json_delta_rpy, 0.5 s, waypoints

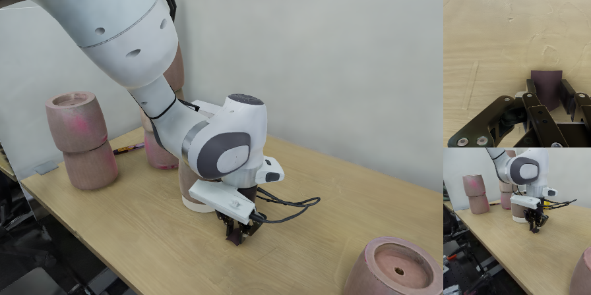R 485 -112 13, -6 0 -100, 0 100 0, 31. Camera 76 -368 556, 69 50 -52, 59 -81 0

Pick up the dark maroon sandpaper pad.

{"arm": {"position": {"x": 6.6, "y": 14.0, "z": 155.9}, "rotation": {"roll": 0.0, "pitch": -3.4, "yaw": -0.1}, "grip": 0.00}}
